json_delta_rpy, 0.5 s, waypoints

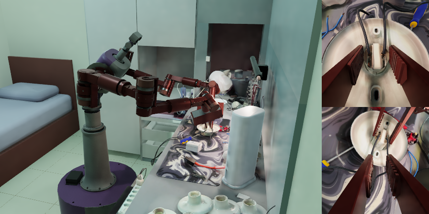R 740 -145 99, 13 60 -79, 94 19 30, 17. L 751 -63 57, -8 -71 -70, -99 11 0, 34. Base. Camera 629 -1654 754, -10 93 -34, 99 11 0

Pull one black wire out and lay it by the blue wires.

{"right": {"position": {"x": 19.2, "y": 36.0, "z": 0.9}, "rotation": {"roll": 2.4, "pitch": -3.3, "yaw": 1.3}, "grip": 0.17}, "left": {"position": {"x": 1.1, "y": 4.2, "z": -0.8}, "rotation": {"roll": 0.6, "pitch": -0.4, "yaw": 0.3}, "grip": 0.00}, "base": {"forward": 0.0, "left": 0.0, "turn_left": 0.4}}
